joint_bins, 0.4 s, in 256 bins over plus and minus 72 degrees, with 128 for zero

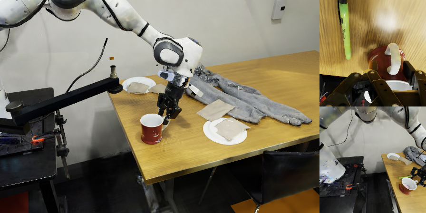R joints 19 65 -37 -76 29 108 147, 618 -105 75, -38 -6 -92, 19 -98 -1, 46. Camera 281 -1011 779, 28 79 -55, 95 -33 1

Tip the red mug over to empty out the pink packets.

129 129 126 129 129 127 127 132
